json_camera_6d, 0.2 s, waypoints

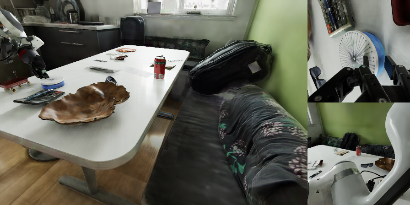R -547 -123 754, 58 82 -1, -61 44 66, 32. Camera 327, 4 -86 -51
{"arm": {"position": [-0.547, -0.123, 0.754], "rotation": [-0.543, 0.375, -0.751, -0.611, 0.436, 0.660], "gripper": 0.032}}

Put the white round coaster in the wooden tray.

{"arm": {"position": [-0.541, -0.118, 0.757], "rotation": [-0.531, 0.412, -0.740, -0.601, 0.432, 0.672], "gripper": 0.000}}
